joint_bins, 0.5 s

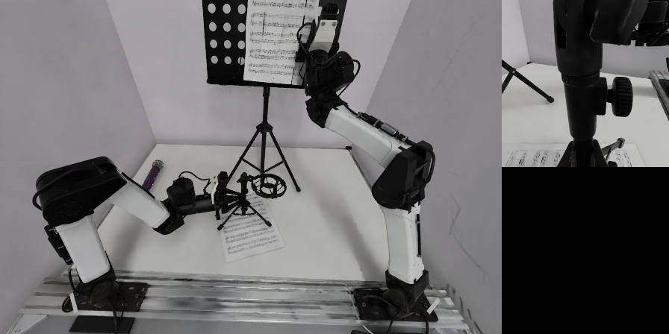R joints 33 120 126 43 24 -24, 498 -163 603, 74 -2 67, 1 100 1, 9. L joints -45 102 31 69 30 -2, 250 37 160, 27 -96 -4, -96 -27 5, 13. Camera -178 1 665, 76 1 -65, 3 -100 1

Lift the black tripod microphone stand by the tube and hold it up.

128 128 128 128 128 128 0 105 154 158 123 111 129 0
